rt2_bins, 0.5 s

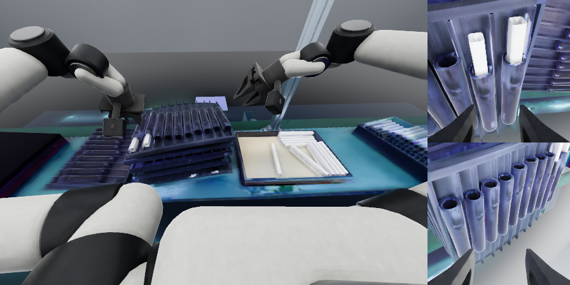R 449 -24 379, 15 67 -73, -11 74 66, 40. L 418 320 319, 24 18 -95, -15 98 15, 34. Base. Camera 62 59 594, 69 0 -72, 0 -100 0

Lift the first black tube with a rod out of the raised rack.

0 150 174 121 141 147 168 142 150 140 129 139 162 140 157 128 128 128
